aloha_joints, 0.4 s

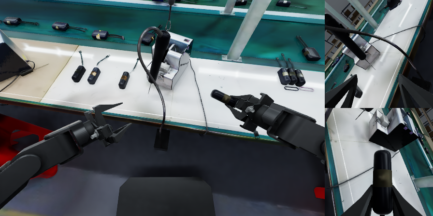R joints 4 50 22 -123 -4 16 29, 464 -195 148, 75 45 -48, 66 -44 61, 27. L joints -10 -47 -23 120 -6 -18 -3, 420 141 143, 63 -72 -28, -69 -36 -63, 66. Torso joints 40. Base. Camera 221 25 533, 50 0 -87, 0 -100 0
[-0.169, -0.816, -0.407, 2.102, -0.108, -0.314, -0.048, 0.66, 0.068, 0.864, 0.390, -2.139, -0.068, 0.281, 0.497, 0.27, 0.040, 0.000, 0.000, 0.000]

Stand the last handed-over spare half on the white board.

[-0.117, -0.819, -0.544, 2.210, -0.330, -0.444, -0.026, 0.67, 0.050, 0.817, 0.570, -2.291, 0.215, 0.443, 0.475, 0.14, 0.040, 0.000, 0.000, 0.000]
